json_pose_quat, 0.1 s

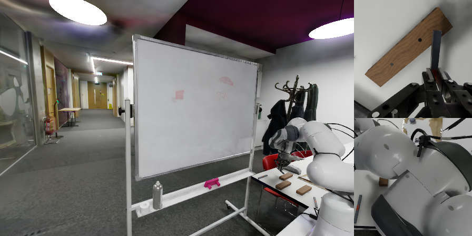R 593 467 62, 4 6 -100, -74 67 1, 10. Camera -859 -121 665, 49 86 -13, 87 -49 4
{"arm": {"position": [0.593, 0.467, 0.062], "rotation": [0.029, -0.406, 0.913, 0.021], "gripper": 0.010}}

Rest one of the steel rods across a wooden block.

{"arm": {"position": [0.599, 0.442, 0.068], "rotation": [0.033, -0.579, 0.814, 0.027], "gripper": 0.000}}
